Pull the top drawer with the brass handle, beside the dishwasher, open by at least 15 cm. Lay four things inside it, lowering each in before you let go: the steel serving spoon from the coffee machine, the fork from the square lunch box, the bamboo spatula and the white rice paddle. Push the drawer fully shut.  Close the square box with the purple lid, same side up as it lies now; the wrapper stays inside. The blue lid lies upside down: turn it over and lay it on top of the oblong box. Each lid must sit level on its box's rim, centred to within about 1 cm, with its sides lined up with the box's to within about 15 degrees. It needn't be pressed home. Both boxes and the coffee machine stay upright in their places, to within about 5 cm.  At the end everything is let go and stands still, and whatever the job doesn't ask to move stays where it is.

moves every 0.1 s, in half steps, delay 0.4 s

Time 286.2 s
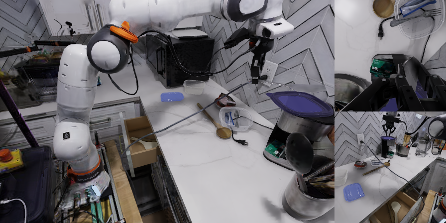C535 R582571398517598504555487583026e455535378

R504496500
R504498498
R502498499
hold
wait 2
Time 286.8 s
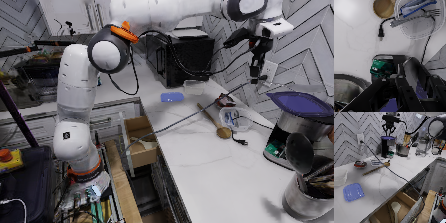C535 R582571398517599504555488583025e455535378

R470496495501502502490
R441494490502504504490
R410490488503504505490
R415492493505502504490
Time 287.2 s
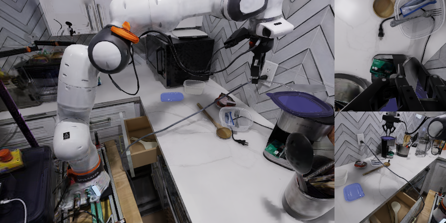C535 R582571398517598503555488583025e455535378

R401496500507502505490
R392504505507504505490
R382512508507504505490
R380522520507504505490
R379528532509504504490
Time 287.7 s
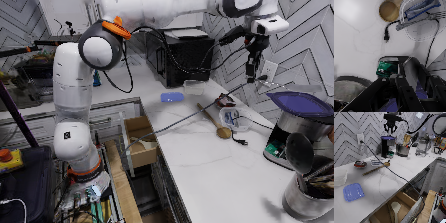C535 R576569397515599502557489581025e450531377

R384534541509506504490
R409530534508504503490
R417536539507504501490
R419540543507504501490
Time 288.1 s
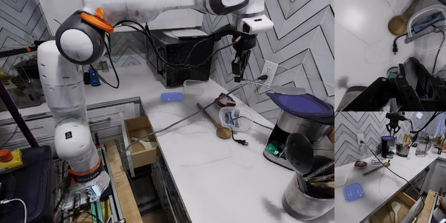C535 R563569397511599504560490579025e439525374

R412544551507506501490
R429536542506504499490
R427534543506504499490
R423536543507506501490
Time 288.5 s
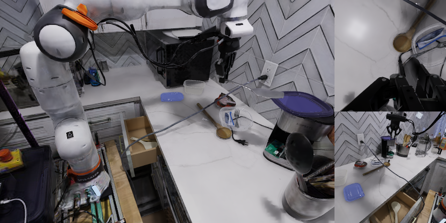C535 R551572402507600506563491577025e430522370

R415542549508506503490
R431534541507504501490
R428534544509504500490
R423536547509506500490
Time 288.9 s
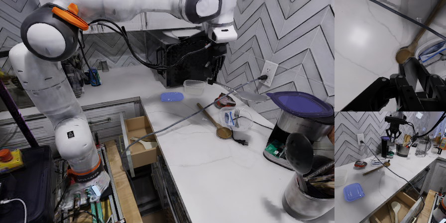C535 R542576408504600507566492575025e424521368

R413540555510508502490
R429532546509506500490
R426534548512506501490
R421536548513508502490
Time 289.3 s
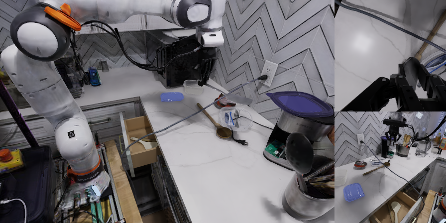C535 R533581413501600508568494573025e419520366

R413542555513508502490
R428534544510506502490
R424536544510506502490
R419538545510508502490
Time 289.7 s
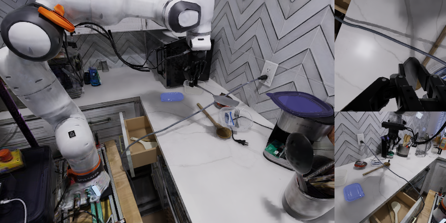C535 R524585419499600509571495570025e415519365

R411542549511510503490
R427534538510508502490
R423536538508508503490
R420538537508510503490
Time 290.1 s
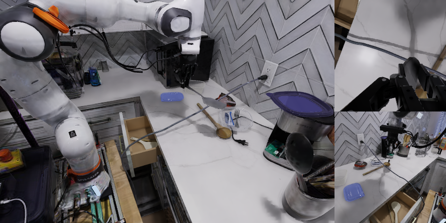C535 R515589425496599510573496568025e411519363

R410544543506510503490
R424536536507508501490
R421538535505508502490
R416540533505510502490
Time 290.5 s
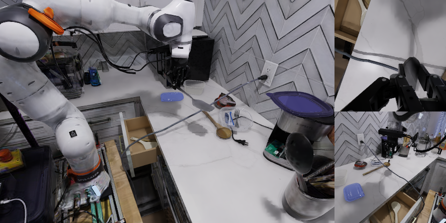C535 R505594431493599511576498564025e407519361

R408546535504512503490
R426538527505510502490
R424540527505510502490
R419542527504512503490
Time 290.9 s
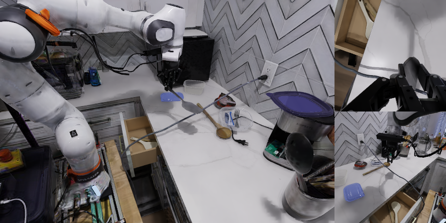C535 R497598436491599510578501562025e404519360

R408546528502512504490
R426538523503510501490
R424540522503510501490
R421542521504512503490
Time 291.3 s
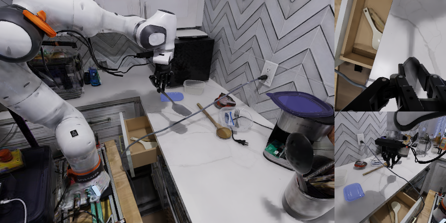C535 R486603440488599509581504558025e400520359

R409548525502514504490
R429538519503510501490
R426540518501510502490
R423542520502512504490
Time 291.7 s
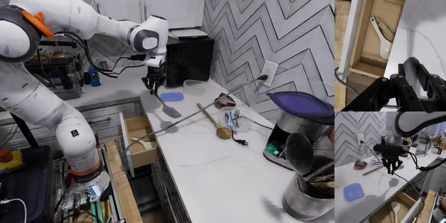C535 R476608444486599507584508554025e398520359

R411548524500514504490
R431540518503510501490
R429546515503510501490
R428550513504510503490
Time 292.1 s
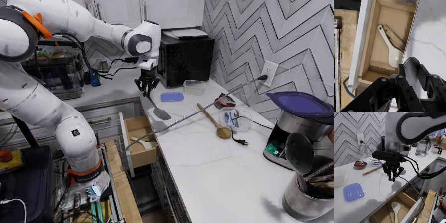C535 R467612447484599505585511551025e396520358

R418558516503510505490
R435548509504508503490
R441560504506502503490
R447572498511496503490
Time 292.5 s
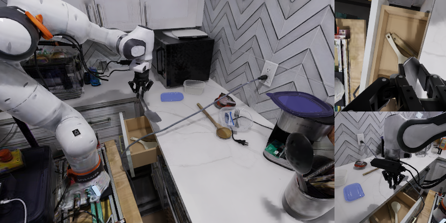C535 R457617450481598503587515548025e395521358

R446584497512492505490
R454596490514484504490
R463604486515478503490
R471606484515476503490
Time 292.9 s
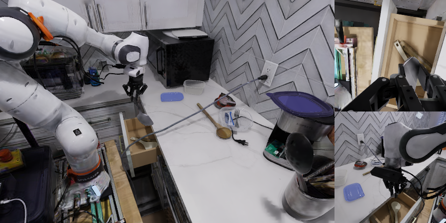C535 R447625453478597504587518546025e395521358

R482608482515470499490
R491610482513466495490
R494594485512470493490
R500594487510468488490
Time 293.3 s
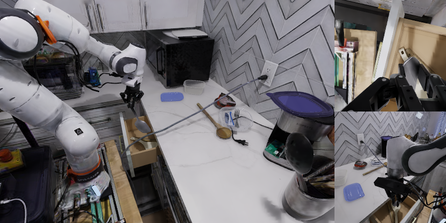C535 R442636452475597505583518553025e397520359

R508596489510464484490
R506576490508470485490
R510582488504466482490
R516588487503462476490
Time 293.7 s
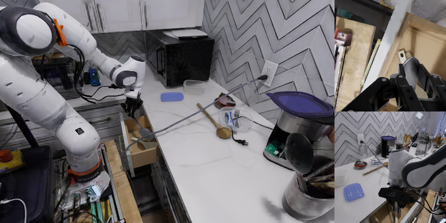C535 R441651450476597506573514567025e402520365

R511572487503470480490
R510580485500466479490
R513580486500464479490
R516570487501468481490
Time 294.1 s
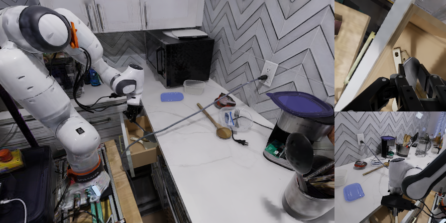C535 R443660451481598505563508577025e407519371

R514568488501472484490
R512562489500476487490
R511554492500478487490
R506544495502482490490
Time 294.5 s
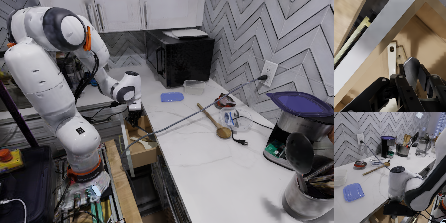C535 R445671451491600502550503587025e413521379

R504536498503486492490
R504528500501490493490
R504524500502492495490
R503522501502492495490
